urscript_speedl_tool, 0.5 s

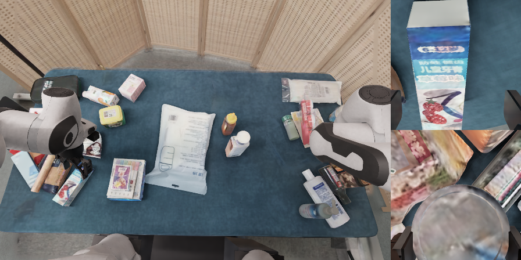R 498 722 204, 25 96 -13, -45 0 -90, 60. L -420 756 134, -22 85 -48, 90 -2 -45, 72. Camera 843, 1 93 36, 100 -1 0

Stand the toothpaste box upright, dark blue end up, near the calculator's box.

speedl(in_tool([0.000, 0.000, 0.000, 0.00, 0.00, 0.00]), a=5) # right
rq_move(195) # right
speedl(in_tool([0.000, -0.001, -0.001, 0.00, 0.00, 0.00]), a=5) # left
rq_move(40) # left
